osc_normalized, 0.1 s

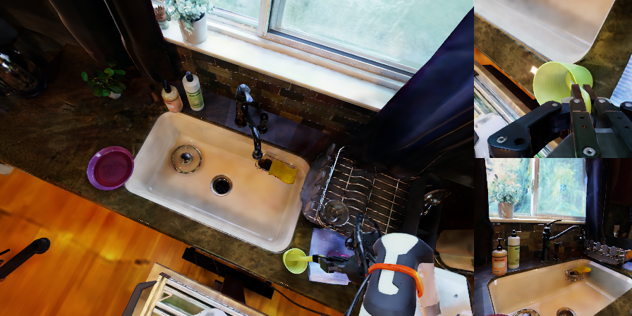R 358 -210 125, -9 58 -81, 40 -72 -56, 8. Camera 306 55 912, 31 13 -94, 41 -91 1

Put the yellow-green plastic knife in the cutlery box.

[0.006, -0.008, 0.101, 0.000, 0.000, 0.000, 0.99]
